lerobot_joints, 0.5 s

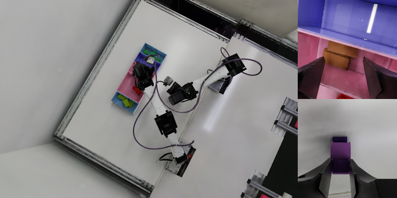R joints 57 101 67 -46 22 66, 211 -38 73, 40 -6 -91, -19 -98 -1, 31. L joints -36 141 119 -31 16 40, 475 -65 59, 31 -56 -77, -95 -22 -22, 70. Camera 276 203 1336, 6 -10 -99, -88 -48 0
{"right_j1.pos": 57.2, "right_j2.pos": 100.9, "right_j3.pos": 67.1, "right_j4.pos": -45.8, "right_j5.pos": 21.9, "right_j6.pos": 66.1, "right_grip.pos": 35, "left_j1.pos": -35.6, "left_j2.pos": 141.1, "left_j3.pos": 119.0, "left_j4.pos": -30.8, "left_j5.pos": 15.6, "left_j6.pos": 40.2, "left_grip.pos": 80}

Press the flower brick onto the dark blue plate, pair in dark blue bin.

{"right_j1.pos": 57.2, "right_j2.pos": 100.9, "right_j3.pos": 67.1, "right_j4.pos": -45.8, "right_j5.pos": 21.9, "right_j6.pos": 66.1, "right_grip.pos": 22, "left_j1.pos": -34.5, "left_j2.pos": 129.2, "left_j3.pos": 113.5, "left_j4.pos": -36.0, "left_j5.pos": 13.2, "left_j6.pos": 34.5, "left_grip.pos": 78}
